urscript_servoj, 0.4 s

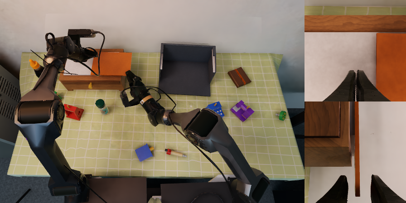R joints 48 138 -78 19 -59 -102, 439 134 113, 84 54 1, -1 -1 100, 22. L joints 2 116 -95 -6 46 7, 505 322 148, 45 0 -90, 1 -100 0, 0. Camera -13 19 861, 40 2 -91, 2 -100 -1
servoj([0.8313, 2.4121, -1.3607, 0.3295, -1.0345, -1.7808]) # right
rq_move(199) # right
servoj([0.0404, 2.0237, -1.6595, -0.1105, 0.8062, 0.1153]) # left
rq_move(255) # left

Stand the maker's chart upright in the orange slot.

servoj([0.8284, 2.4529, -1.4599, 0.3732, -0.9826, -1.8203]) # right
rq_move(201) # right
